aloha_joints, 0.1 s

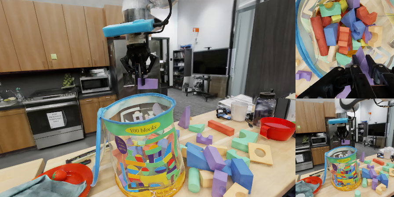R joints 4 8 29 -92 -5 101 88, 526 309 366, 1 1 -100, 81 58 2, 18. Camera 113 556 437, 80 -53 -27, -57 -82 -7
[0.072, 0.139, 0.501, -1.601, -0.080, 1.759, 1.529, 0.21]

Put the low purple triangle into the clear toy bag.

[0.091, 0.178, 0.506, -1.546, -0.100, 1.718, 1.573, 0.00]
